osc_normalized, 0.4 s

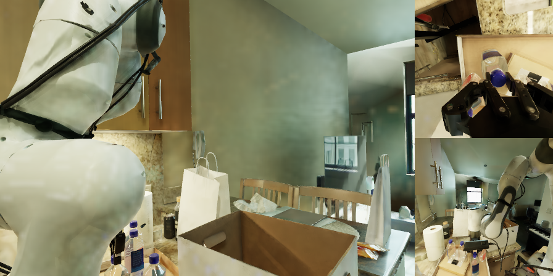R 311 341 175, 0 0 -100, 34 94 0, 30. Camera -123 -336 533, 81 59 1, 59 -81 -2

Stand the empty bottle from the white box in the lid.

[0.000, -0.002, -0.005, 0.000, -0.004, -0.001, -0.31]
